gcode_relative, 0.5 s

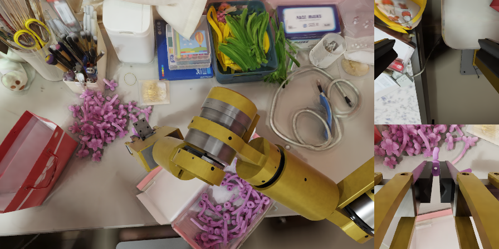R 494 20 118, 33 28 -90, 49 -87 -9, 8. L 339 482 150, -3 0 -100, -3 -100 0, 91. Camera 332 -49 774, 28 -8 -96, -6 -100 6

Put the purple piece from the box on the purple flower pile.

T1 G91 G1 X59.8 Y89.8 Z-7.1 A4.9 B-11.1 C9.4 S6.6
